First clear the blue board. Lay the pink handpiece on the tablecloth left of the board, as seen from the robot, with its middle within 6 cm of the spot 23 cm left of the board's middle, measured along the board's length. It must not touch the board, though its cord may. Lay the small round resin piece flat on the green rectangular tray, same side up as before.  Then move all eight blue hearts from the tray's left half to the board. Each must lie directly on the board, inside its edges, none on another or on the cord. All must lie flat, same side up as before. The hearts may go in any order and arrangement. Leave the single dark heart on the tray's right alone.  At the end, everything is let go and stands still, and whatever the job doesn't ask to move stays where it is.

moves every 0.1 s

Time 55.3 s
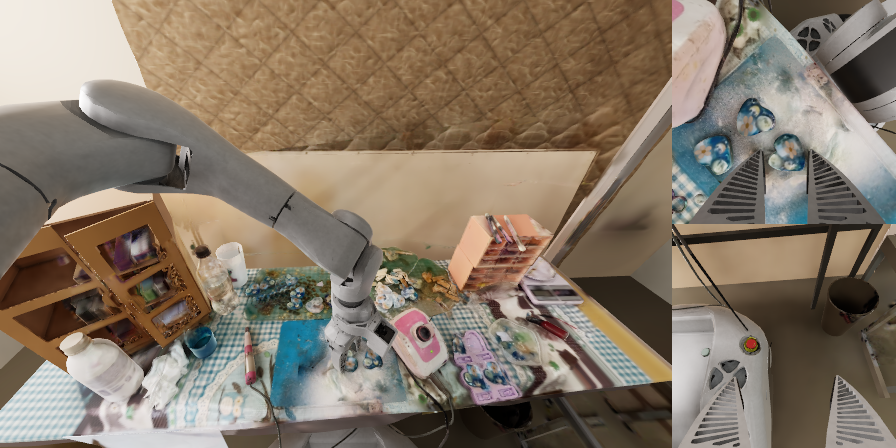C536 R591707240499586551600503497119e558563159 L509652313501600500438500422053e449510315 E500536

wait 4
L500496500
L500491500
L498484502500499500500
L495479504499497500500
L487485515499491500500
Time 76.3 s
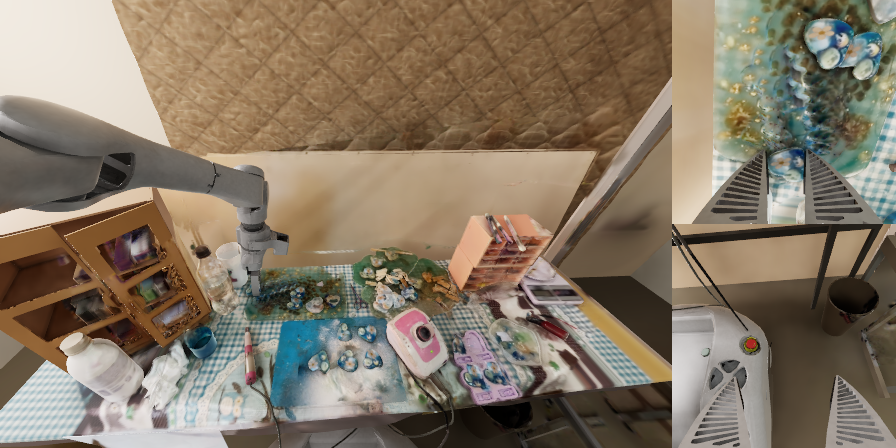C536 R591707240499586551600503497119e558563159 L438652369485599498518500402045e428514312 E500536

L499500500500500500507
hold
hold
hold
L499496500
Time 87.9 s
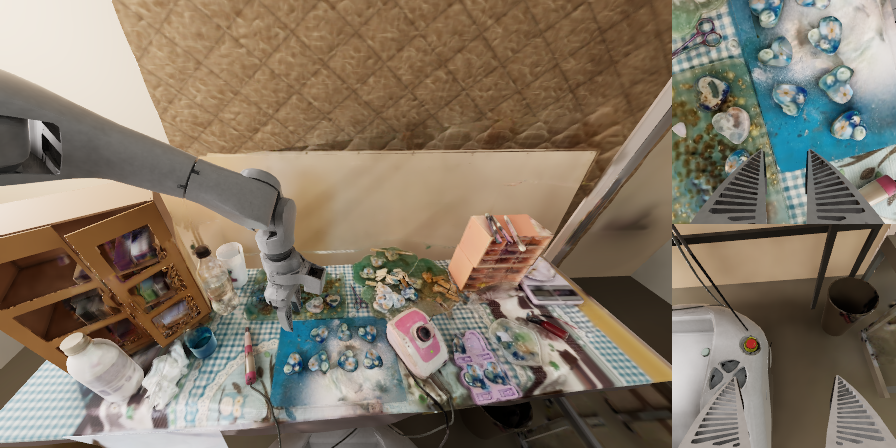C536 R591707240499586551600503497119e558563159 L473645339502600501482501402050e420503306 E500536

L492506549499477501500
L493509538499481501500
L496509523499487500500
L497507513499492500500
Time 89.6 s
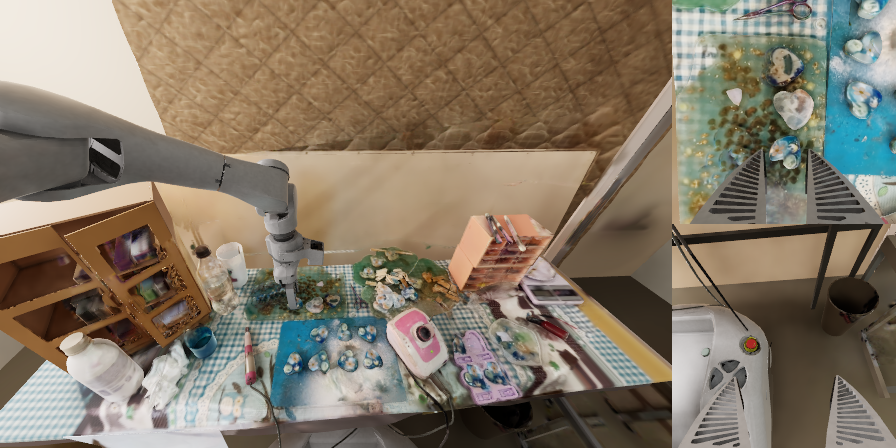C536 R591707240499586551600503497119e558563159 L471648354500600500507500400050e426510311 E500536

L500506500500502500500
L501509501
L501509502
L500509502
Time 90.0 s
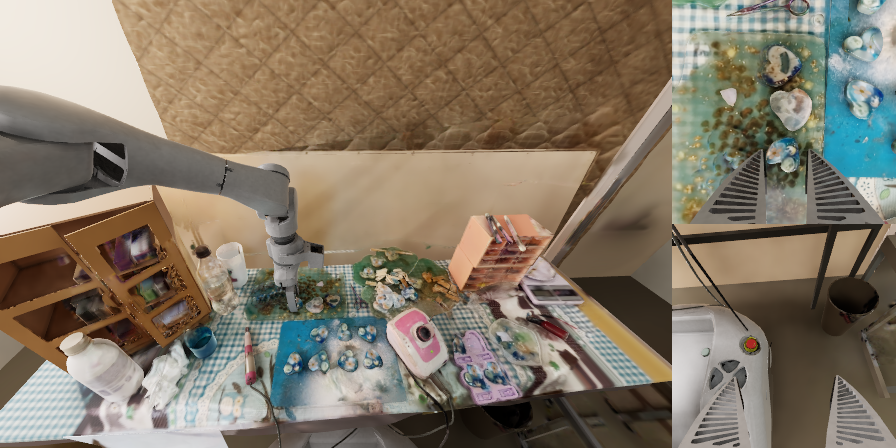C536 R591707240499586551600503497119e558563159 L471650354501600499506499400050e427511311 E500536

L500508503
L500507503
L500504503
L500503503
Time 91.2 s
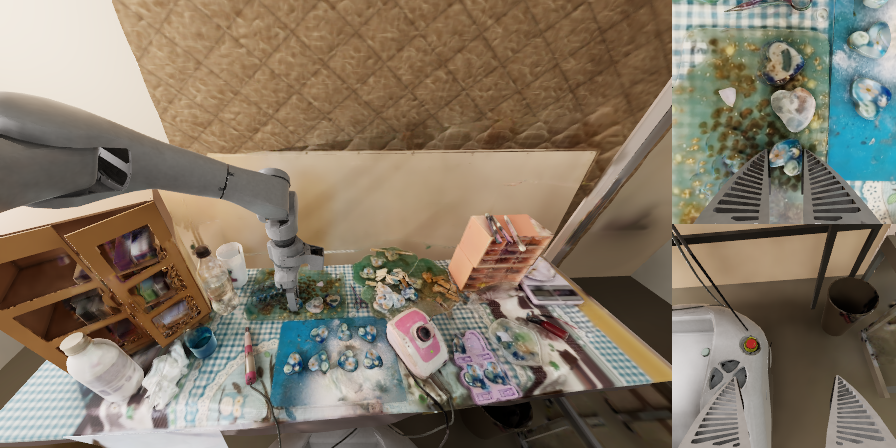C536 R591707240499586551600503497119e558563159 L471652354501600500505500400040e427512312 E500536

L500501500500500500507
hold
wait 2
L500495500
L500490500
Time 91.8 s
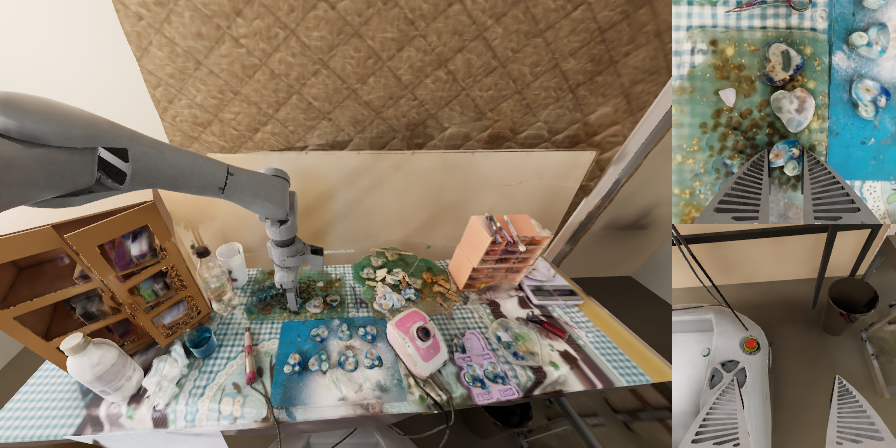C536 R591707240499586551600503497119e558563159 L471652354501600500505500400040e427512312 E500536

L500483496500502500500
L500479492500503500500
L502485477500509500500
L505493464500515500500
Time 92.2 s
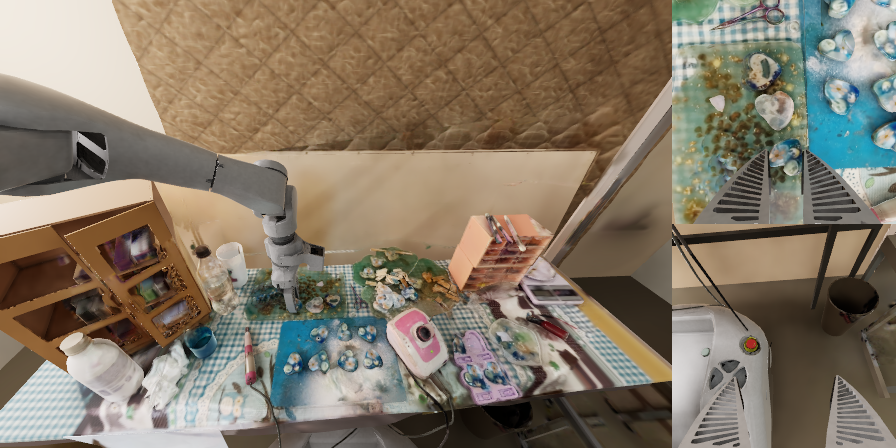C536 R591707240499586551600503497119e558563159 L472646347501600500495500400040e424507309 E500536

L509498456500519500500
L510499454501520500500
L508505466501515499500
L506510479500510499500
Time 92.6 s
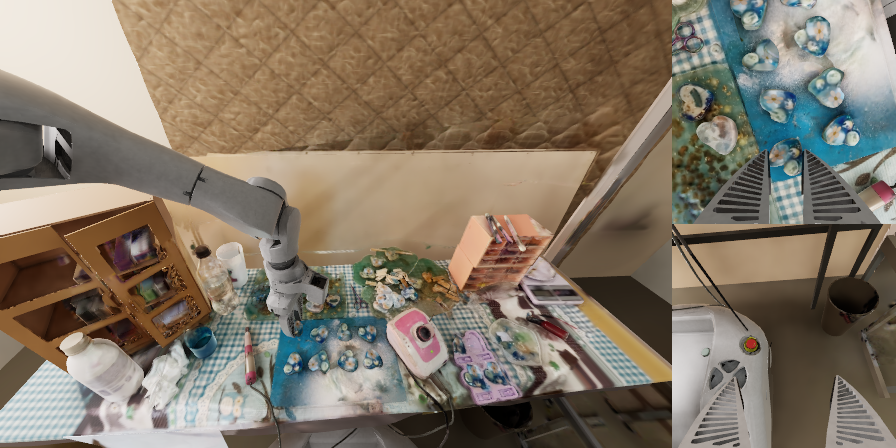C536 R591707240499586551600503497119e558563159 L475648331501600500472500404040e421504307 E500536

L503512491500505500500
L502513496
L501509499
L500505500
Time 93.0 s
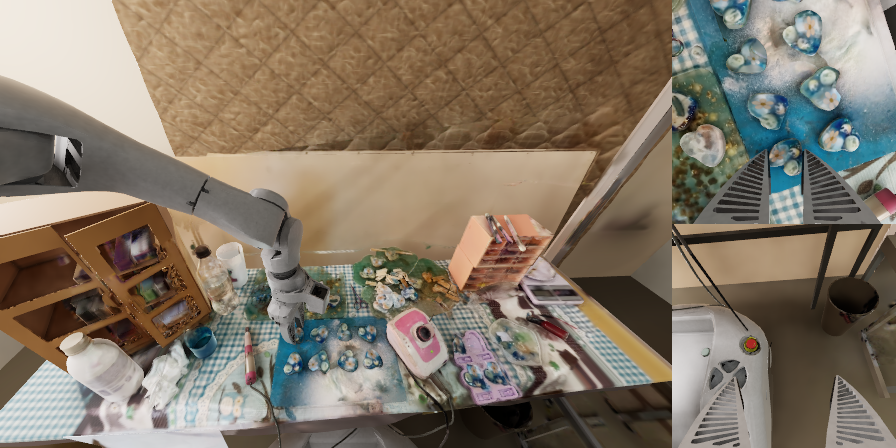C536 R591707240499586551600503497119e558563159 L475652329501600500470500405040e422507308 E500536

L500502501501500500514
L500501502501500500509
hold
hold
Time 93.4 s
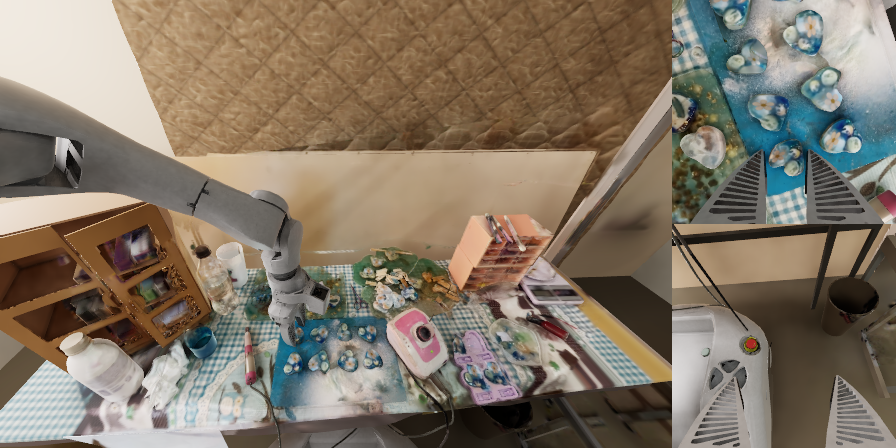C536 R591707240499586551600503497119e558563159 L475652330501600500469501405050e422507308 E500536

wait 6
L500495500
L500490500
L499477500500500500540
L498466500499500499540
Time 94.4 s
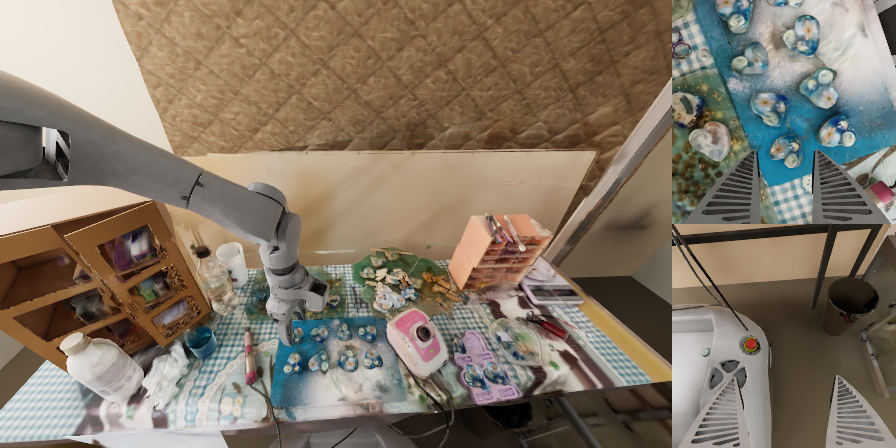C536 R591707240499586551600503497119e558563159 L474647330500600501469501405076e420503306 E500536

L493457502499499499540
L490453504500499499534
L487460504500500500523
L486468506500501500508
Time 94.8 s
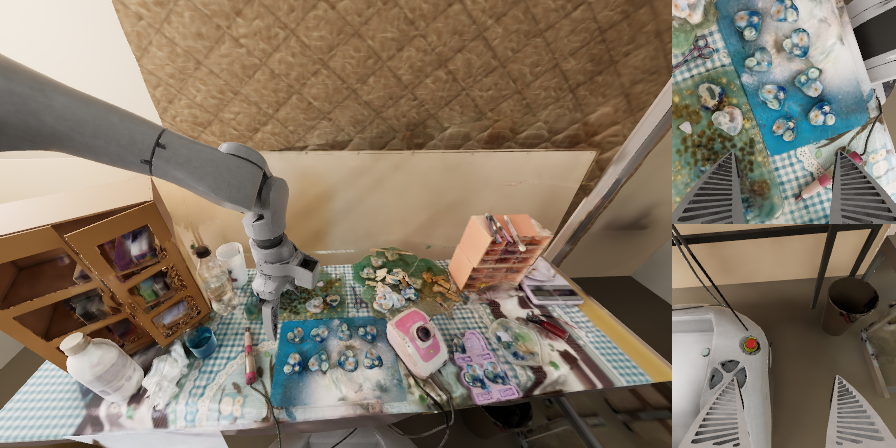C536 R591707240499586551600503497119e558563159 L469631331500600500470500405118e415493299 E500536

L490481505
L494490503
L498497500
L501498499
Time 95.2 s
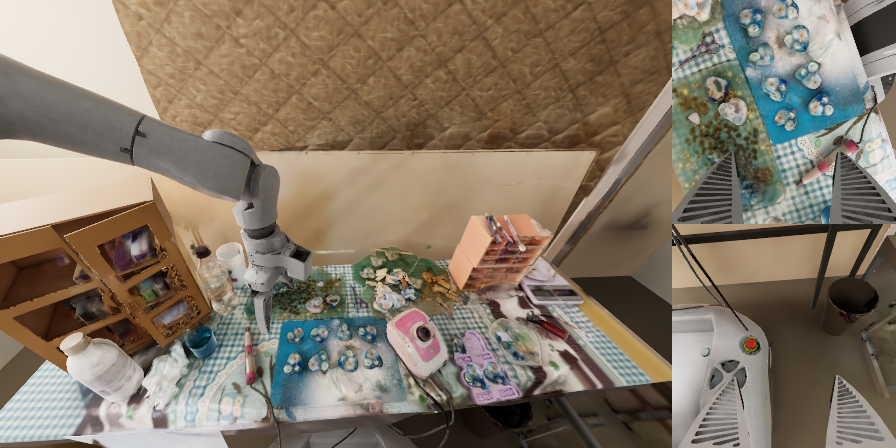C536 R591707240499586551600503497119e558563159 L467628332500600500470500405118e413490296 E500536

L501499498
L501499499
L501499499
L501499498
hold
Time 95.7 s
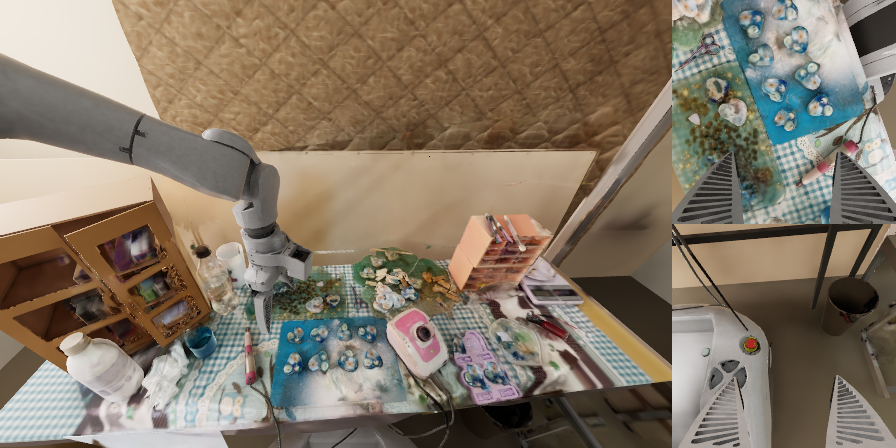C536 R591707240499586551600503497119e558563159 L467628332500600500469500405118e413490296 E500536

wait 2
B496499500
B491499500
B486499500
B482499500
B480499500
B479499500
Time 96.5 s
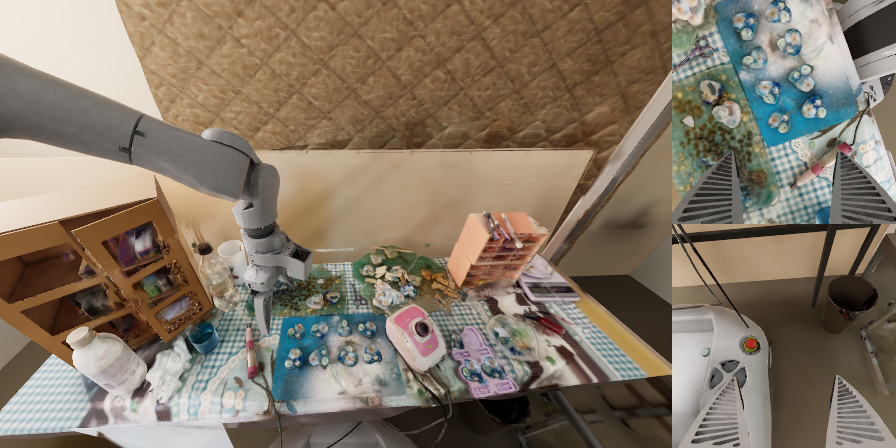C536 R590707246498586551600503499119e559563165 L463628336501600500471500404118e410490299 E500536

B479499500
B479499500
B479499500
B479499500
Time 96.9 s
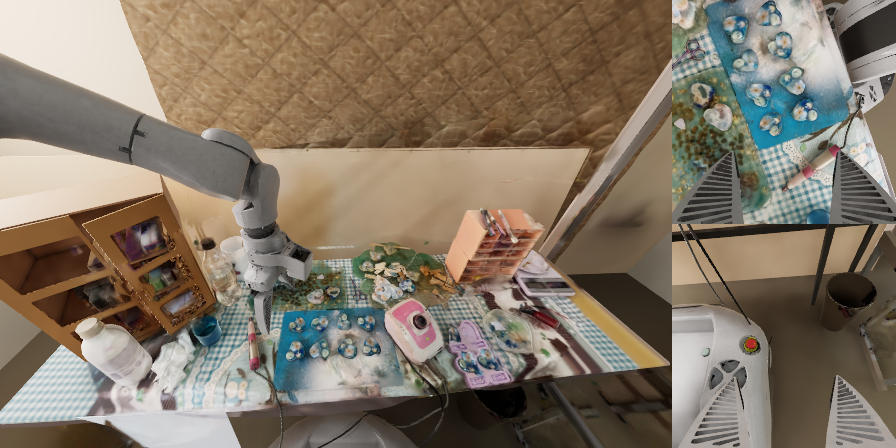C537 R594705248497586551600503500119e563562167 L467626337501600500472500404118e414489300 E500536

B478499500
B478499500
B478499500
B478499500
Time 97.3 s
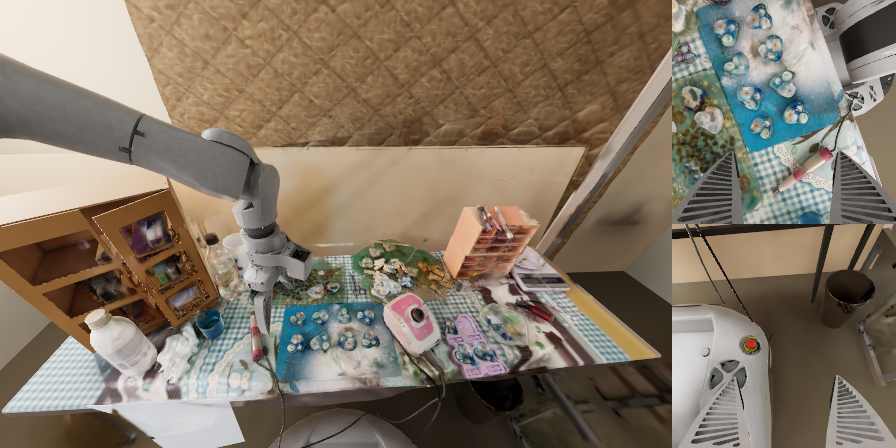C536 R591708243498586551600503499119e560564162 L465629333501600500471500404118e412492296 E500536

B479499500
B479499500
B479499500
B479499500
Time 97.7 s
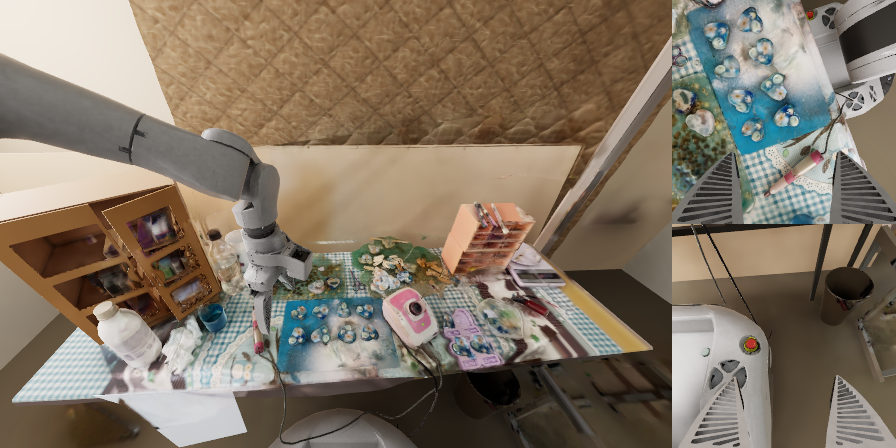C536 R586711244498586551600503499119e555567163 L461632335501600500470500404118e408494298 E500536

B478499500
B478499500
B478499500
B478499500
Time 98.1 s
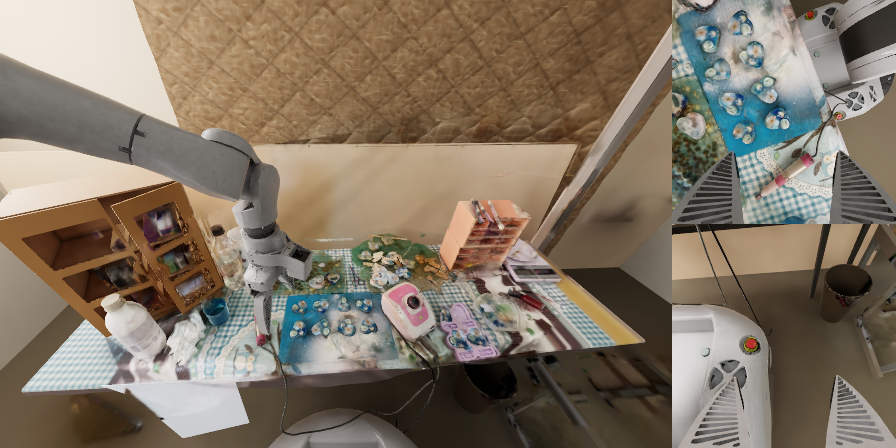C536 R592705243498586551600503499119e561561162 L466626333501600500471500404118e413488296 E500536

B479499500
B479499500
B479499500
B479499500
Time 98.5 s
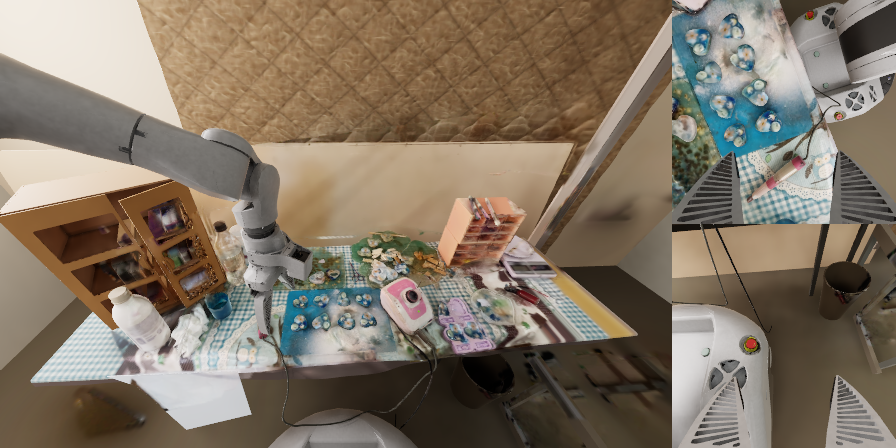C536 R590707243498586551600503499119e559563163 L465628334501600500471500404118e411490297 E500536

B478499500
B478499500
B478499500
B478499500
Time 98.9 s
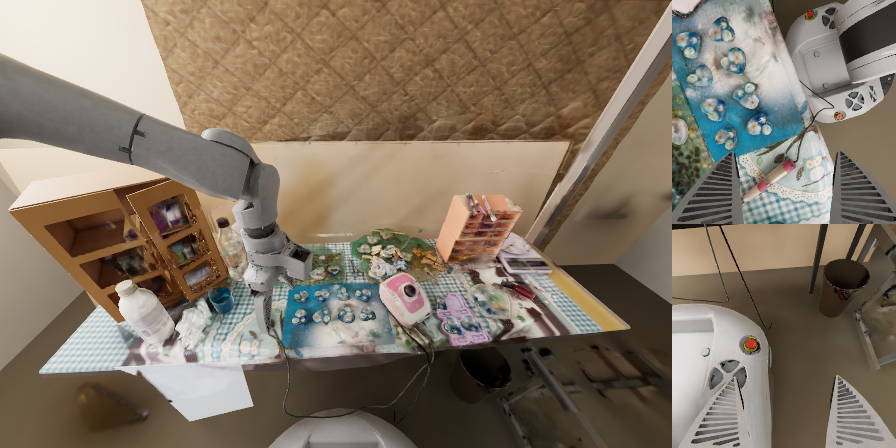C536 R586709245498586551600503499119e555565164 L461630336501600500471500404118e407492299 E500536

B479499500
B479499500
B479499500
B479499500
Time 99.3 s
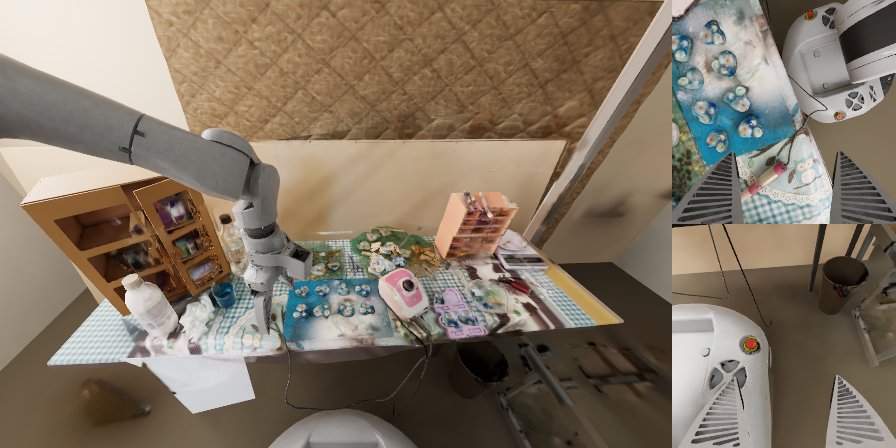C536 R591706244498586551600503499119e560562163 L465627334501600500471500404118e412489297 E500536

B479499500
B478499500
B483499500
B488499500
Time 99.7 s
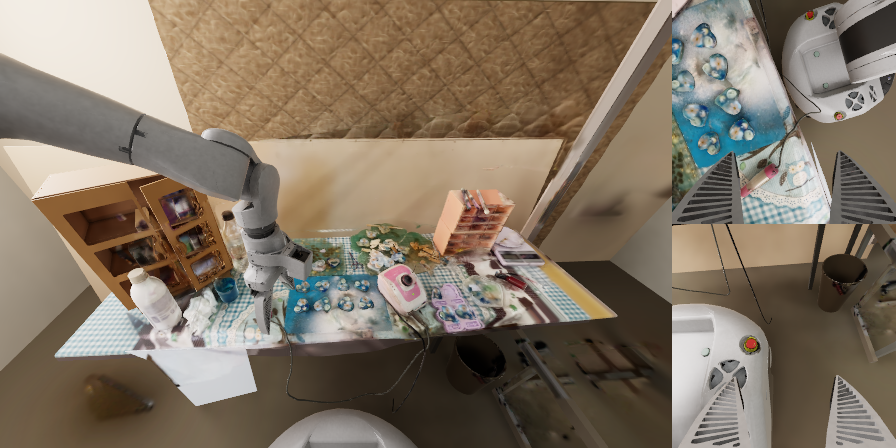C535 R590706244498586551600503498119e559562163 L465627335501600500470500405118e412489299 E500536

B493499500
hold
hold
hold
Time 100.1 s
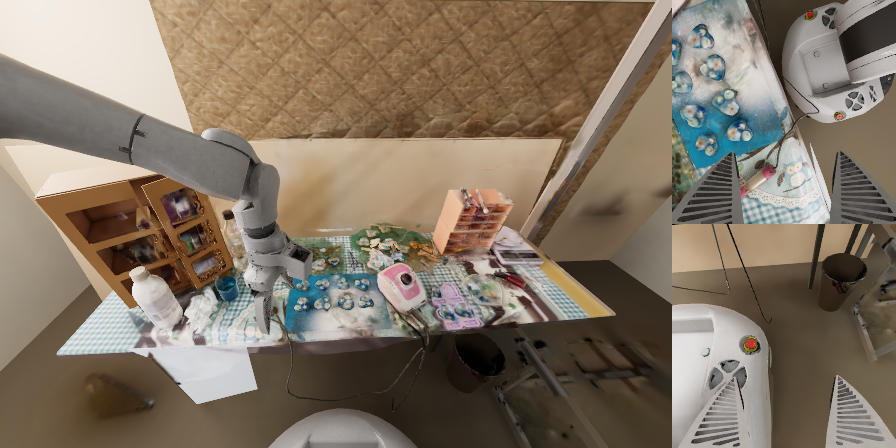C535 R590705245498586551600503499119e559561164 L464626335501600500471500404118e411489298 E500536

hold
hold
hold
hold
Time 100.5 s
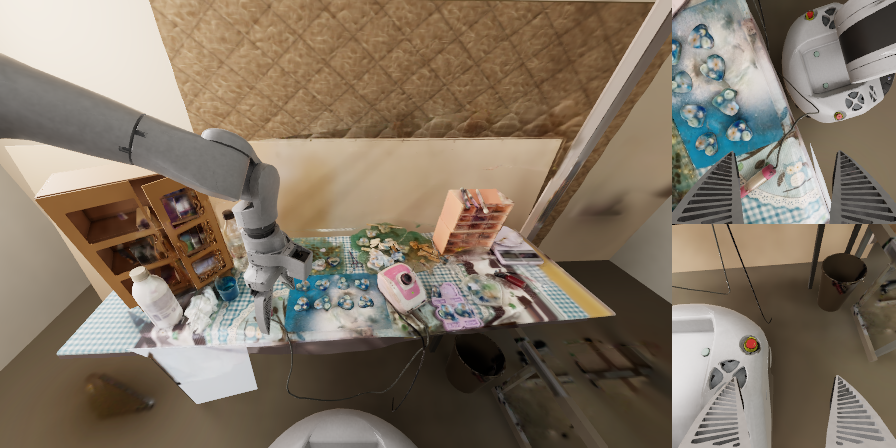C535 R590705245498586551600503499119e559561164 L464626335501600500471500404118e411489298 E500536

hold
hold
hold
hold
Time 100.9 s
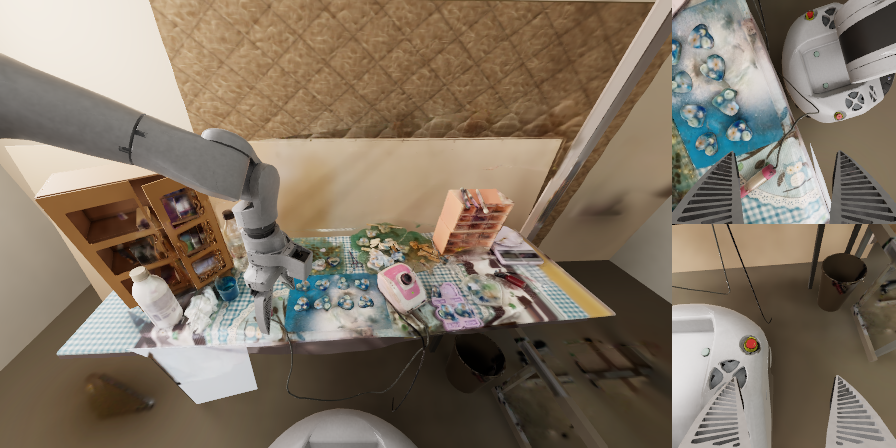C535 R590705245498586551600503499119e559561164 L464626335501600500471500404118e411489298 E500536

hold
hold
hold
hold
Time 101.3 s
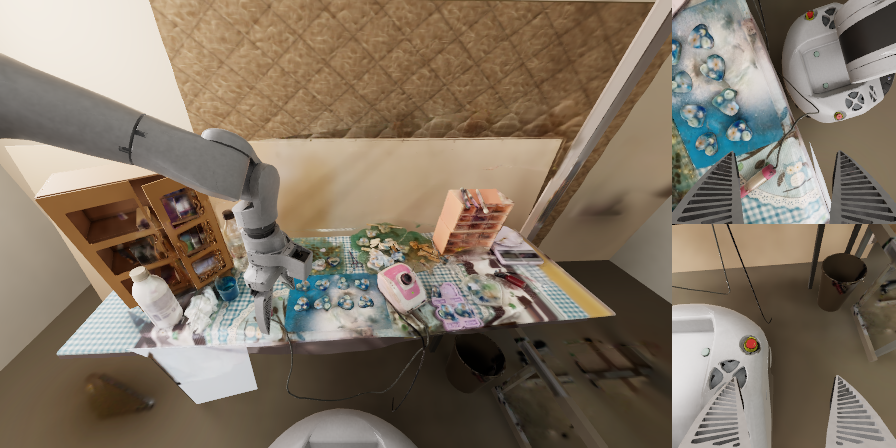C535 R590705245498586551600503499119e559561164 L464626335501600500471500404118e411489298 E500536

done
